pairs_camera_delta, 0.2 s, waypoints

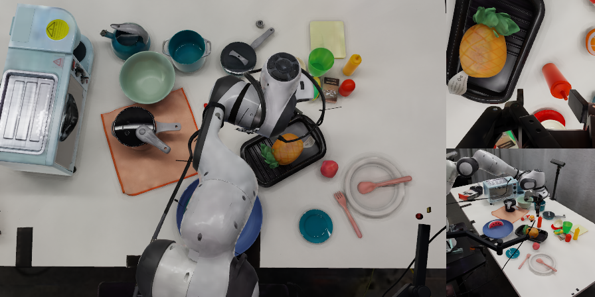R 133 -109 1285, 3 18 98, -76 -64 14, 59. Camera 1384, 0 -21 -98

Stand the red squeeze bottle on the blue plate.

position x=-5 y=-15 z=+3 rotation rx=-0.6 ry=-1.1 rz=+0.3 grip=+1
